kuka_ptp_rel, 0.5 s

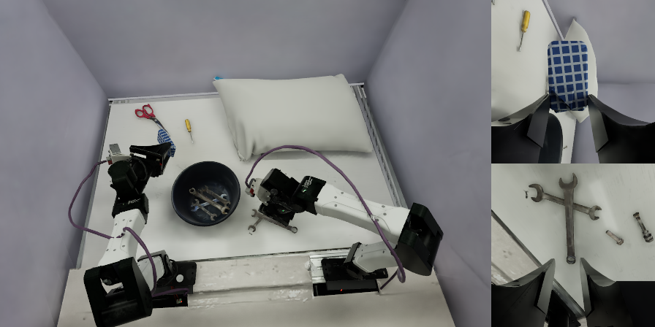R joints 54 82 59 -47 -4 -9, 159 -72 97, 14 30 -94, 90 -44 -1, 35. L joints 14 63 28 20 23 -71, 359 294 194, 96 -17 -23, 18 -26 95, 51. Camera -111 41 969, 47 -1 -88, -3 -100 -1

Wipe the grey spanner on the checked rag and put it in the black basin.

R: PTP_REL {A1 -0.44, A2 -0.44, A3 -4.36, A4 4.31, A5 -0.52, A6 -1.09}
R: GRIP(35.3)
L: GRIP(11.6)
